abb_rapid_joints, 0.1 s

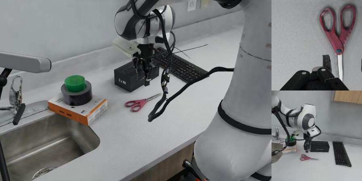R joints -4 2 -11 -131 0 133 81, 503 -132 115, 0 0 -100, 100 -10 0, 41. Camera -166 416 645, 66 -50 -56, -61 -80 0
MoveAbsJ [-4.0,1.5,-10.8,-131.1,0.1,133.0,80.7], vmax, fine, tool0;
g_MoveTo 41.0;

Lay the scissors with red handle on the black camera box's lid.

MoveAbsJ [-4.3,2.0,-11.1,-131.0,0.2,133.3,78.0], vmax, fine, tool0;
g_MoveTo 40.9;
